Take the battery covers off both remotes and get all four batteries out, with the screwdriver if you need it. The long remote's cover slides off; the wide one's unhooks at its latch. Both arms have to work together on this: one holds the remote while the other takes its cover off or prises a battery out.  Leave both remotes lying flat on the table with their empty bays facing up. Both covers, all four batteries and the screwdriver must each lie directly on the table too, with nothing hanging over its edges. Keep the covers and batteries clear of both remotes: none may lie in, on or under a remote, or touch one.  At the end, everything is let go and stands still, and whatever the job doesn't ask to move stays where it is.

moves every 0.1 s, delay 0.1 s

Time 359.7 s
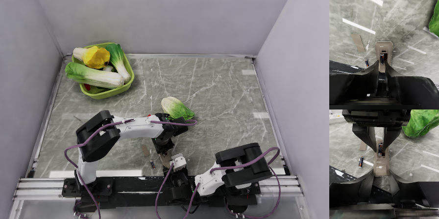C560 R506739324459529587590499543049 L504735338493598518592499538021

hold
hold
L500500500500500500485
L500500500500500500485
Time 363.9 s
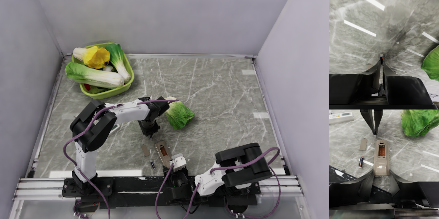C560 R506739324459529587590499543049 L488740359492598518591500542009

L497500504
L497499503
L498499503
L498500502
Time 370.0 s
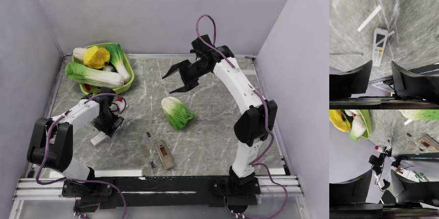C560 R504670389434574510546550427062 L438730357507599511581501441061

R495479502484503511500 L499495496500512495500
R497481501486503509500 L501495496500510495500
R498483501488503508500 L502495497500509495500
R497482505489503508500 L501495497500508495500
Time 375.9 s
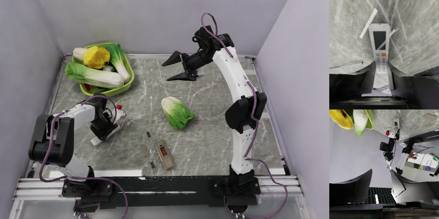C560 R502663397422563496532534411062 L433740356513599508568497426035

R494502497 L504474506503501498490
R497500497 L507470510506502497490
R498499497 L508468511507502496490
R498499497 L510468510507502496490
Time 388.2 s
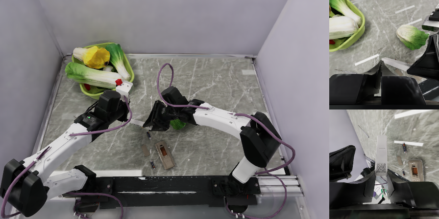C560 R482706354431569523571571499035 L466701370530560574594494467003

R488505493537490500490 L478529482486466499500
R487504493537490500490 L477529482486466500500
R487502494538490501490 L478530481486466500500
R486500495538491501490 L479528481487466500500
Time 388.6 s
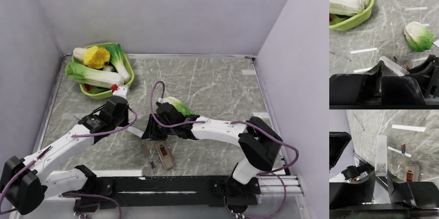C560 R480714345431566529572565523035 L464706364516567572599489489003

R485499495538491502490 L480525480488466500500
R484498495538491502490 L480522480489466501500
R484499496537492502490 L481520481490466501500
R484502496536492502490 L482517481491467501500
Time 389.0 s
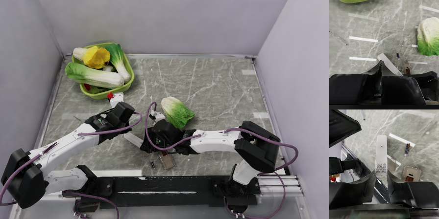C560 R478721336428559536568553550035 L462714357500577564598487515003

R485507495536493501490 L483515481492467501500
R486510494535493500490 L484514480492467501500
R486509493535493500490 L484515480492467502500
R485507493534493501490 L483515480492468503500
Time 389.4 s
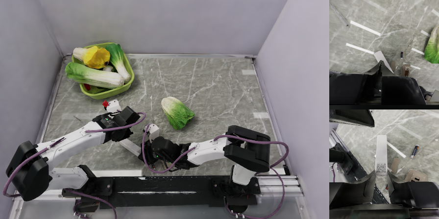C560 R475730328423549541560532573035 L461720350486584552589488544003

R488508492532494500490 L483514480492469503500
R492503497526496501490 L484509485495476504500
R494502498522497500490 L486508486495478504500
R495502499519498500490 L488507486494480503500
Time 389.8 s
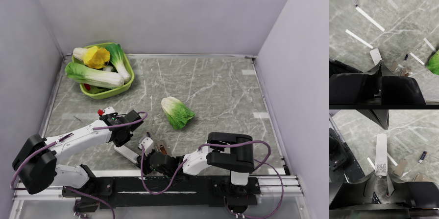C560 R473735323420541544553515583035 L459723345477587543578490562003

R495503499518499500490 L489508486494481503500
R497501500515500501490 L489506488495484504500
R499500502511501501490 L490505489495486504500
R501499504507502501490 L489505489495488505500
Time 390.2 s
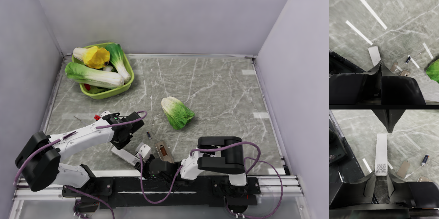C560 R472739321418536545549503587035 L459726342473590534567492574003

R501500505505503501490 L489506489495488505500
R501501505505503501490 L489506489495488505500
R501503505504503501490 L488506488495488505500
R502503505504503501490 L488506488495490506500
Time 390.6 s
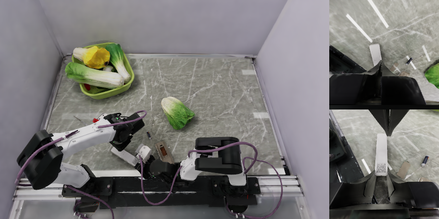C560 R471739321418534545549502587035 L459727340472591530561493579003

R502502504504503500490 L487504490495492507500
R503502504504503500490 L487504492496494507500
R504502504503503499490 L486503493496496508500
R504502504503503499490 L486502494497497507500
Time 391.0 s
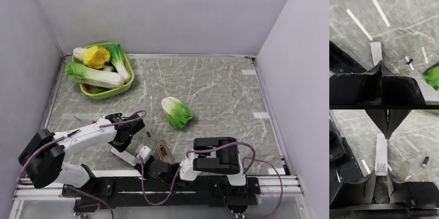C560 R471739321417533545549502587035 L460728339472592526556494582003

R504502504503503499490 L486501494497497508500
R504502504503503499490 L487501495498498507500
R504502503502503499490 L490500497499498506500
R503502503 L493499500500499504500
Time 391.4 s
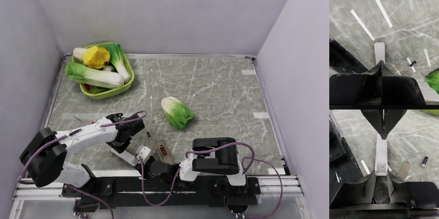C560 R471739322418532547550501587035 L458728337468592523555498584003

R503502503 L496499502
R502502502 L498499503
R501502501 L500499503
L502498503
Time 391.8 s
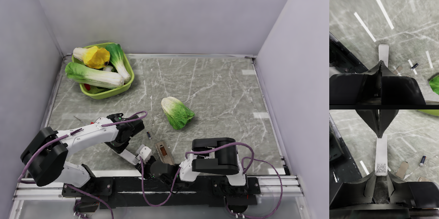C560 R472739322419532549551500586035 L456728337464591522554501584003

L502499502
L502499502
hold
hold
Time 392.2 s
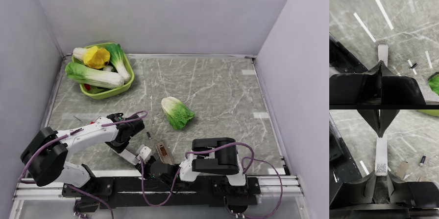C560 R472739322419532549551500586035 L456728337465591523555500584003

L503506501
L504512501
L505515501
L504516500
L502516498
L499516496
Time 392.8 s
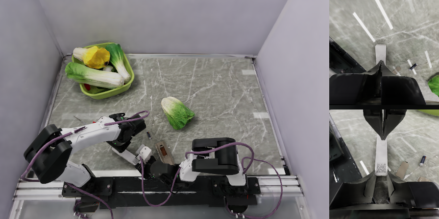C560 R472739322419532549551500586035 L458730339465591524555499584003

L498517495
L498517495
L498517496
L498515495
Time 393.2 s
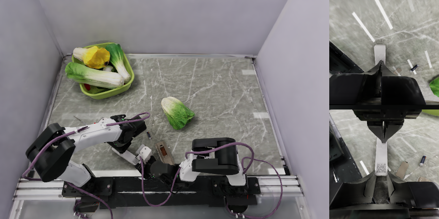C560 R472739322419532549551500586035 L458733339465591524555499584003

L497512495
L497509495
L497508495
L496507494
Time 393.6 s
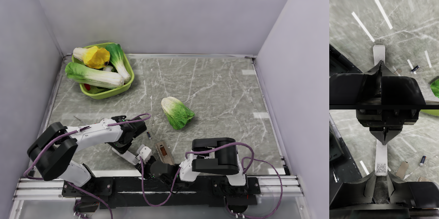C560 R472739322419532549551500586035 L458734339466591524555499584003

L496507494
L496506495
L497505495
L498504496
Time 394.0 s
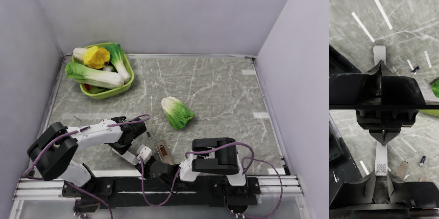C560 R472739322419532549551500586035 L458736339465591524555498584003

L498503496
L498503496
L498503496
L498503496
L498503496
L498503496
L498503496
L498503496
L498503496
L495504496
L492506496
L490506498
L489505499
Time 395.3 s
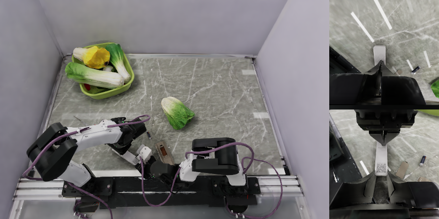C560 R472739322419532549551500586035 L458736339466591525555497584003

L487505500497500501500
L485505501497501502500
L484505502497501502500
L483505503498501503500
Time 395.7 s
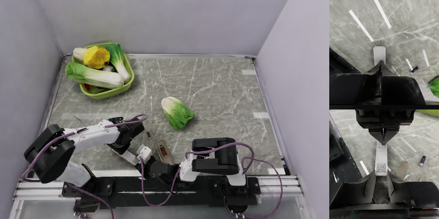C560 R472739322419532549551500586035 L457736339469592525554496584003

L481505504498501504500
L482505503498501504500
L482505503498501504500
L481505503498501505500
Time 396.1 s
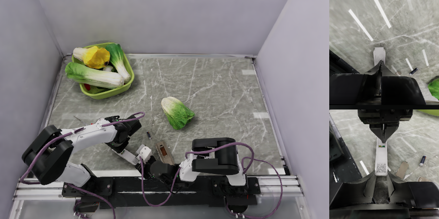C560 R472739322419532549551500586035 L455736341469592525554496584003

L483505502498501505500
L485505500498501505500
L489502498498501505500
L491500498498501505500
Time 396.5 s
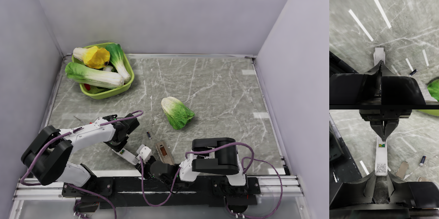C560 R472739322419532549551500586035 L454736342469592525554496584003

L493497497498501505500
L495495497498501505500
L493492498498501505500
L491489499498500505500
L492486500498500504500
L492483502
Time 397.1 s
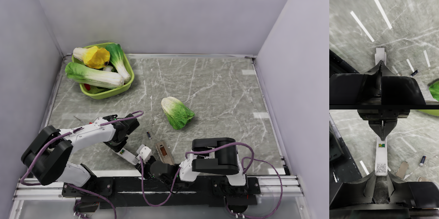C560 R472739322419532549551500586035 L452735340466591523555499584003

L492484508497501496500
L492486514497500491500
L492487515496501487500
L499489513496503487500
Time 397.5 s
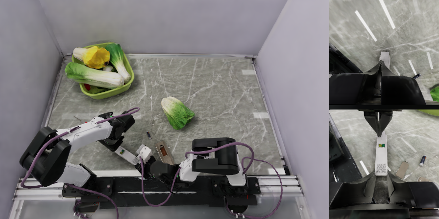C560 R472739322419532549551500586035 L448734341466592518552503586003

L503492512496505486538
L504493512496505486538
L503493513496504485527
L503493514497504485500
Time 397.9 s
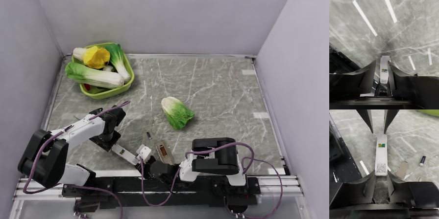C560 R472739322419532549551500586035 L445734341474596511551504586039

L506493513499505488500
L508493512500505491500
L509492512502505493500
L508492512502503494500
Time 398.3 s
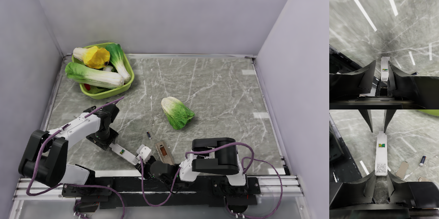C560 R472739322419532549551500586035 L445734341482598507553504585040

L507491513503502495500
L506491513503502496500
L505492512503501496500
L504494509503501498500
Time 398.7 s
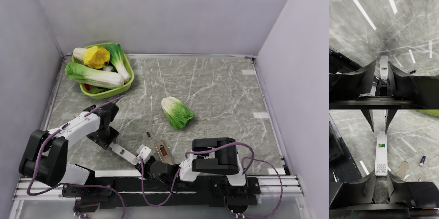C560 R472739322419532549551500586035 L446733344486599509554501584040

L502498504
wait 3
L499502500
L498504500
L497506500
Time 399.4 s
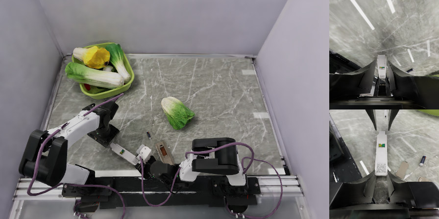C560 R472739322419532549551500586035 L446732345487599510554499584040

L496508498
L494510497
L493512495
L493514493497500501500
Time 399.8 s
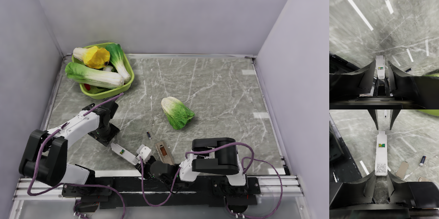C560 R472739322419532549551500586035 L446733347487598513555496584040

L494516492496500501500
L495516492496500501500
L496516493497500501500
L496513492
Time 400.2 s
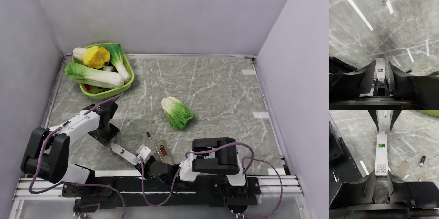C560 R472739322419532549551500586035 L446735347487598512555497583040

L496511491
L496509491497499501500
L496508490497499501500
L495508489496499501500
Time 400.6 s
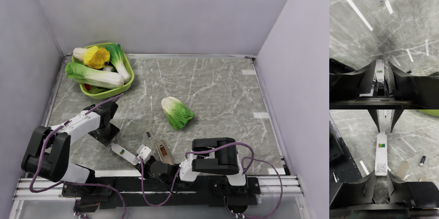C560 R472739322419532549551500586035 L446736348488598513555496583040

L495508489496499501500
L496507490497499501500
L497504494
L499502497
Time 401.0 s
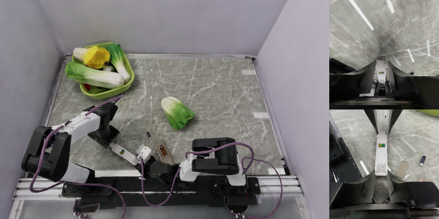C560 R472739322419532549551500586035 L445738345487599510555499583040

hold
L500500500500500500473
L500500501500500500473
L500500500500500500480
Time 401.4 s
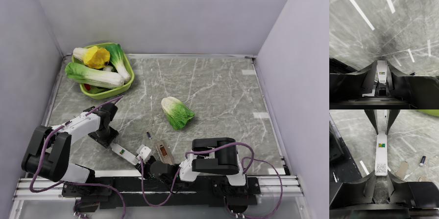C560 R472739322419532549551500586035 L445738345487599510555499584027

L500500500500500500492
L500500500500500500492
L500500500500500500492
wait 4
L497499502
L494499504
L492499506
L492499507
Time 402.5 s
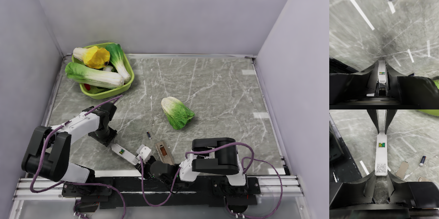C560 R472739322419532549551500586035 L444738346487599510553499585022

L494496505
L495493505
L496490504
L497487504
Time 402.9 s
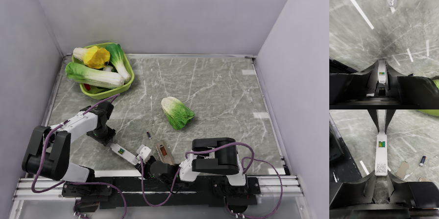C560 R472739322419532549551500586035 L443738346488599509553498585022

L497484504
L497482504
L497481505
L497481506
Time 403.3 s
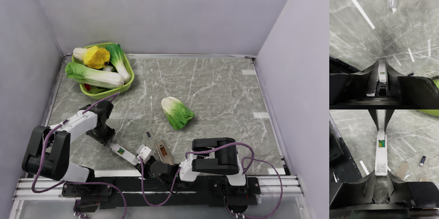C560 R472739322419532549551500586035 L442736346488599507554500584022

L498480506503501501490
L498480507503501501490
L493485497503501501490
L488490487503501501490
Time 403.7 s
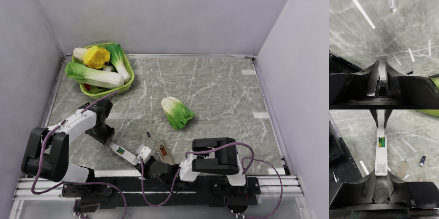C560 R472739322419532549551500586035 L442734346488599507554501584022

L484495477503501501490
L483501468
L487502475
L490507481499502502490
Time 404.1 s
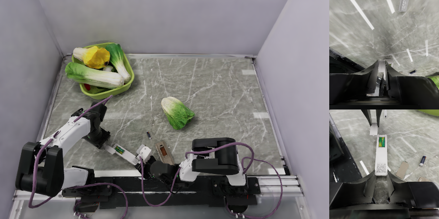C560 R472739322419532549551500586035 L438733339488599511553497585022

L492510486499502502490
L492513486
L493510491
L494507496503502501490
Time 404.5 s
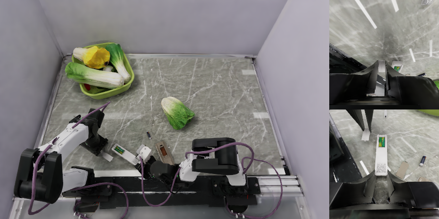C560 R472739322419532549551500586035 L436737334488599506553501585022

L495505499503502501490
L496504500503502501490
L497505501503502501490
L498506503503501501490
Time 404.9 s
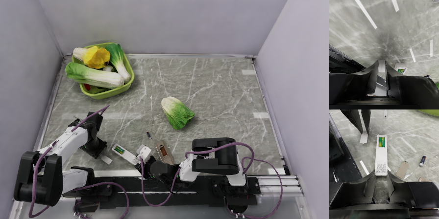C560 R472739322419532549551500586035 L435739332488599507554501584022

L498507503503501501490
L498504504
L498502504
L498500503
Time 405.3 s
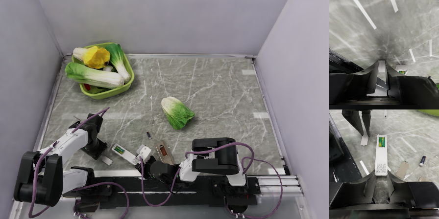C560 R472739322419532549551500586035 L435741332488599508554499584022

L498500502
L498500501
L498500501
L498500501
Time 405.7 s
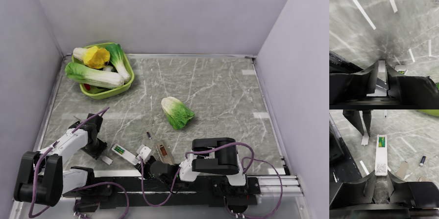C560 R472739322419532549551500586035 L435741332488599509554499584022

L498500501
L498500501
hold
hold
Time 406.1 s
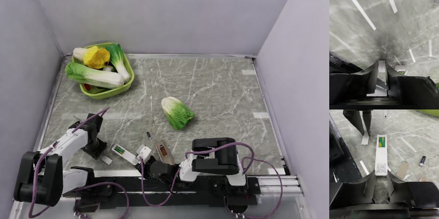C560 R472739322419532549551500586035 L435741333487599510555499584022

hold
hold
hold
L500500500500500500514
L500500500500500500513
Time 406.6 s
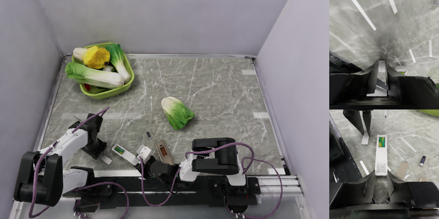C560 R472739322419532549551500586035 L435741333487599510555499584022

L500500500500500500511
hold
hold
hold
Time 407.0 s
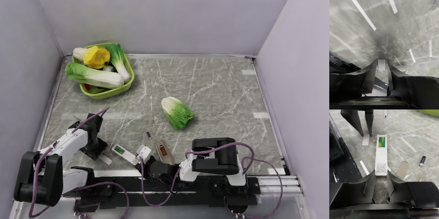C560 R472739322419532549551500586035 L435741333487599510555499584034

L500498500
L500496500
L500494500
L500491501
L500489501
L500487502
L500482505
L500478508503500501500
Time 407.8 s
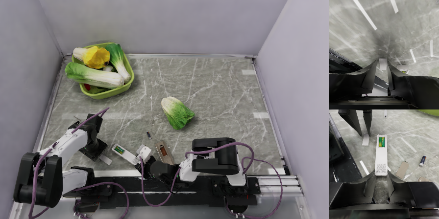C560 R472739322419532549551500586035 L434740331487599508555500584034

L500475509503500502500
L499474509503500502500
L499474507503500503500
L499474506503500503500
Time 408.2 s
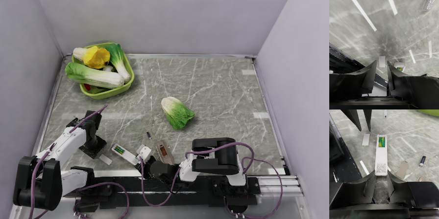C560 R472739322419532549551500586035 L434735334485598510554500584034

L495480515506499509500
L491486524510499515500
L487491532513498520500
L484493538516497522500
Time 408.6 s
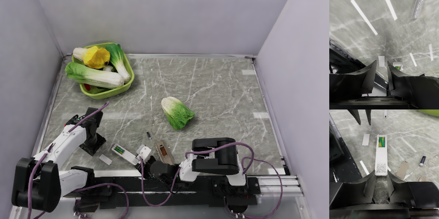C560 R472739322419532549551500586035 L432733336477596513556502583034

L483491544519496523500
L483490548521496524500
L483489550522496524500
L483488551523496524500
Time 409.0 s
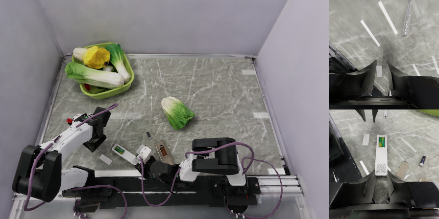C560 R472739322419532549551500586035 L427734343456587521555508583034

L484486552524496524500
L484485552525497524500
L486485550524497523500
L488484546523498521500
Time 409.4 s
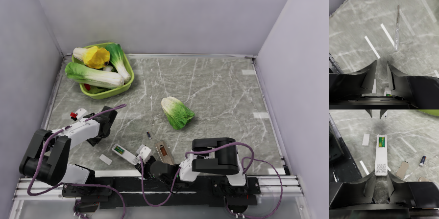C560 R472739322419532549551500586035 L421735353437571531553509584034

L490485540521498518500
L495485531517499512500
L496486526514499511500
L497488521511500510500
